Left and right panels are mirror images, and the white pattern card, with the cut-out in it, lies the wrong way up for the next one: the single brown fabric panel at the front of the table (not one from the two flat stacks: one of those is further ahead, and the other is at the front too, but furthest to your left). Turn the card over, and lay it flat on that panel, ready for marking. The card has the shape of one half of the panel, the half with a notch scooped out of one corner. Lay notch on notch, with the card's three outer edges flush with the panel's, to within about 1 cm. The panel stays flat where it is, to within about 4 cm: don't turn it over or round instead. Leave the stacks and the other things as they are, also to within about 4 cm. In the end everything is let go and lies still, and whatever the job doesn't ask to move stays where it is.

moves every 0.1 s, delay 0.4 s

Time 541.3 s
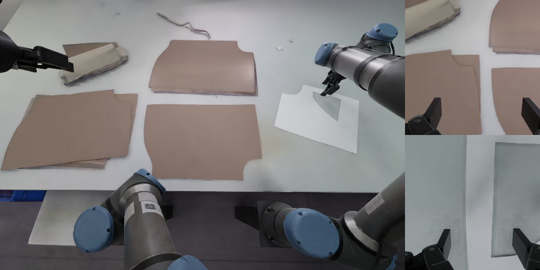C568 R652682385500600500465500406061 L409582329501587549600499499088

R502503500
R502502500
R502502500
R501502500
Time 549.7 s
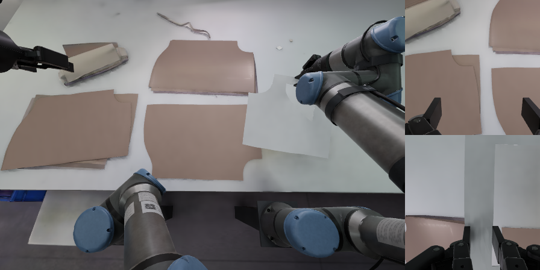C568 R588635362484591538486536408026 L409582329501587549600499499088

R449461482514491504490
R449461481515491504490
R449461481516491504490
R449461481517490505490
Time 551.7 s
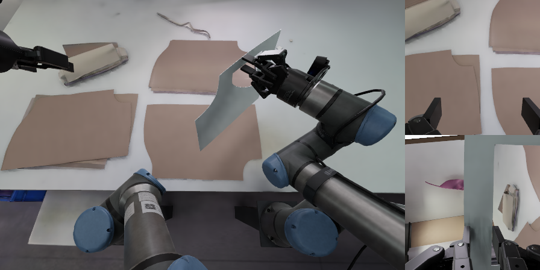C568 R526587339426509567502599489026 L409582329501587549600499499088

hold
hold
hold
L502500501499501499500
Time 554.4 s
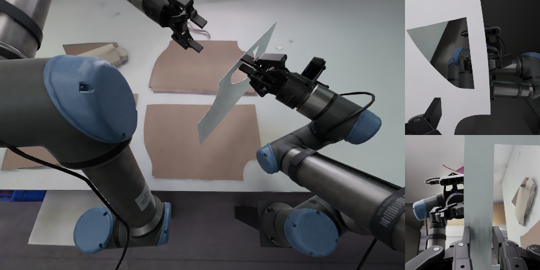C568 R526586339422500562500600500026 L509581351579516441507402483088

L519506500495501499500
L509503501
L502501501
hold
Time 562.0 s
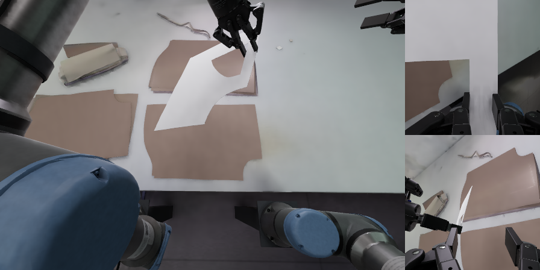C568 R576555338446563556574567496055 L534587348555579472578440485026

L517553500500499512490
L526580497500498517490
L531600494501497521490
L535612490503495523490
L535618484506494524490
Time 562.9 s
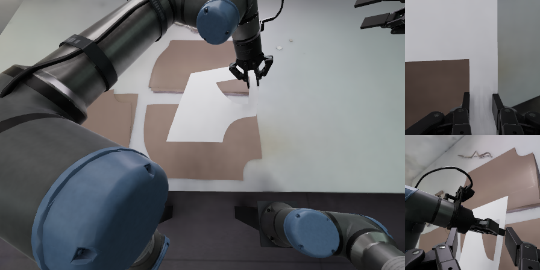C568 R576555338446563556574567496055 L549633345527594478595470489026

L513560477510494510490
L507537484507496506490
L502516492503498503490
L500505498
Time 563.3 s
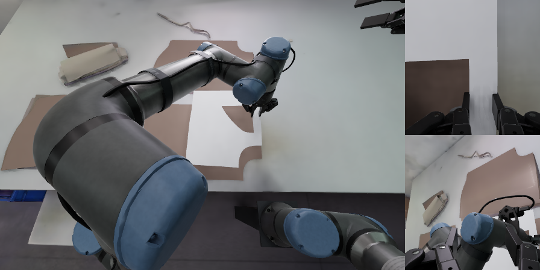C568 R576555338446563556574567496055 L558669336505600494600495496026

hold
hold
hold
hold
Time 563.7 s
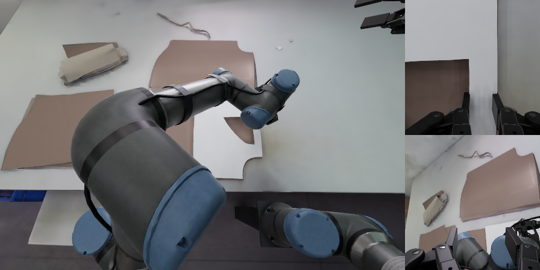C568 R576555338446563556574567496055 L560678333500600500600500499026

L502505499
L505514498
L506517497
L504511498
L501504499
hold
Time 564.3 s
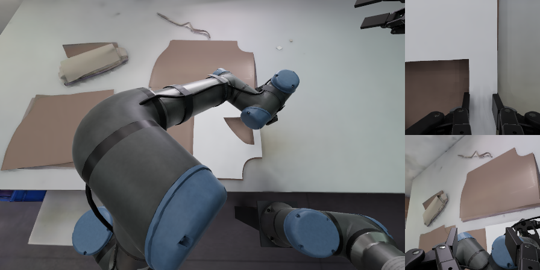C568 R576555338446563556574567496055 L561680332499600500600501499026

hold
hold
hold
L500500499500499500516
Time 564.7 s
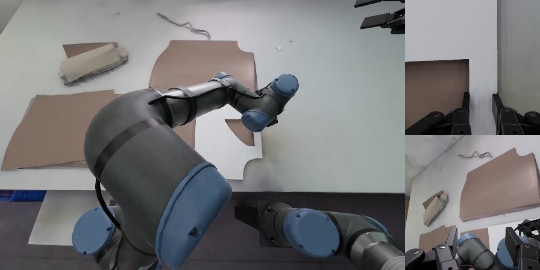C568 R576555338446563556574567496055 L562683332500600500600500499026

L500500499500499500516
L500499499500499500516
L500498500500500500509
L500479500
L500460500
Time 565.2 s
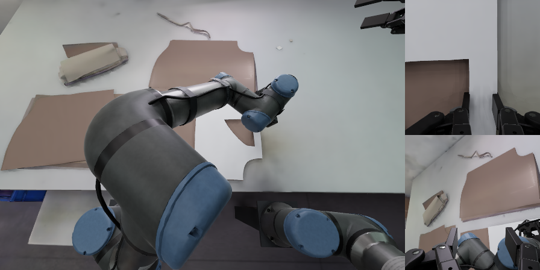C568 R576555338446563556574567496055 L562683332500600500600500500033

L493441506
L485439511
L478437516
L478438516
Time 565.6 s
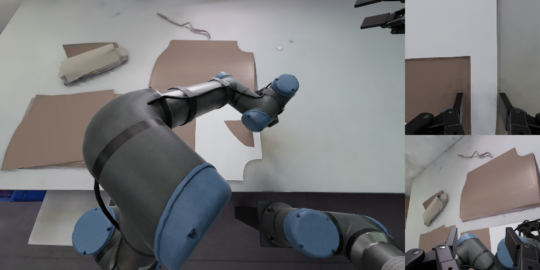C568 R576555338446563556574567496055 L561677332499600499600501500042

L477438516
L477438515
L485459510
L494481505
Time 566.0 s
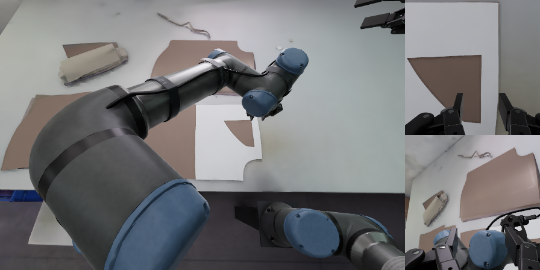C568 R576555338446563556574567496055 L555656336499600499600501500042

L500498501
L500498501
hold
hold
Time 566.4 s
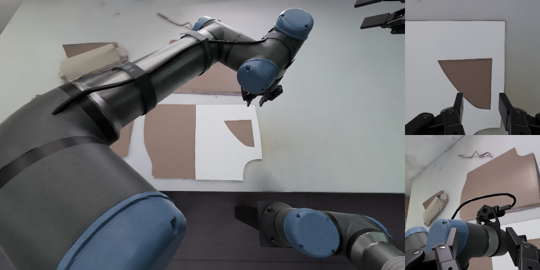C568 R576555338446563556574567496055 L549641339499600500600501500042

hold
hold
hold
hold
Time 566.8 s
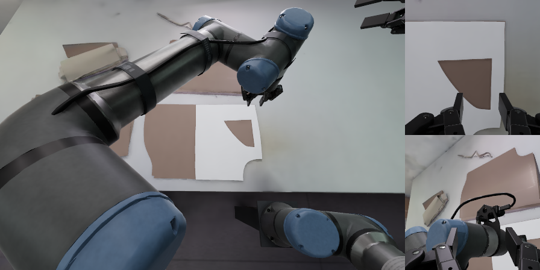C568 R576555338446563556574567496055 L549641339499600500600501500042

hold
hold
hold
hold
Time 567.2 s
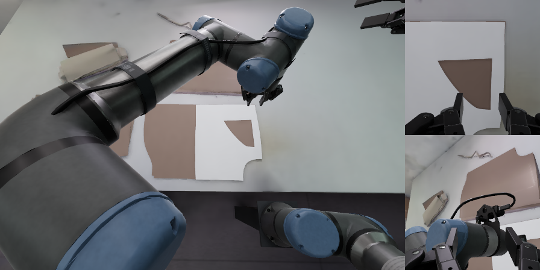C568 R576555338446563556574567496055 L549640339499600500600501500042

hold
hold
hold
hold
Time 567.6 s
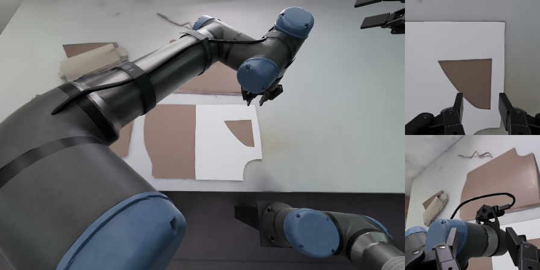C568 R576555338446563556574567496055 L549640339499600500600501500042

done
